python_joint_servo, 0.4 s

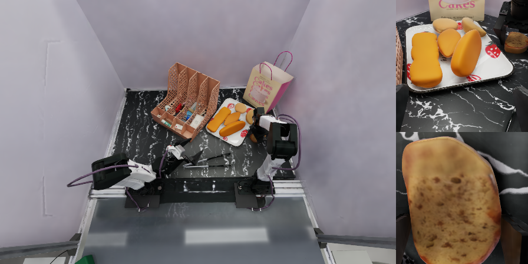R joints -5 102 57 -35 24 65, 319 -373 17, 14 -43 -89, -95 -30 0, 71. L joints -66 73 5 83 -18 5, 174 30 191, 65 -72 24, -74 -67 -1, 88. Camera -196 10 951, 51 0 -86, 0 -100 -1
right.servo_j([-0.082, 1.775, 0.995, -0.616, 0.420, 1.137])
right.gripper.move(0.071)
left.servo_j([-1.158, 1.282, 0.087, 1.441, -0.313, 0.081])
left.gripper.move(0.088)

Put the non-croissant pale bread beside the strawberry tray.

right.servo_j([-0.082, 1.781, 0.991, -0.612, 0.414, 1.132])
right.gripper.move(0.046)
left.gripper.move(0.089)
